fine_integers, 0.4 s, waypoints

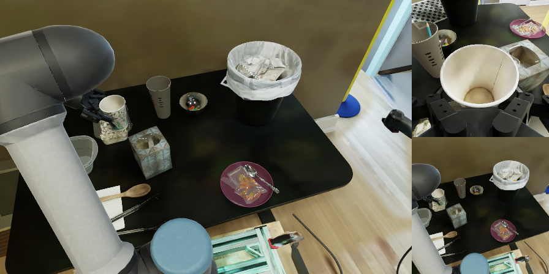R 578 161 186, -7 -79 -61, -100 9 1, 80. Camera -201 0 866, 64 -15 -75, -23 -97 0
57751,16135,18609,15920,-17323,7718,7978

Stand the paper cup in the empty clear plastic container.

51285,30954,19703,16760,-16753,8197,8000
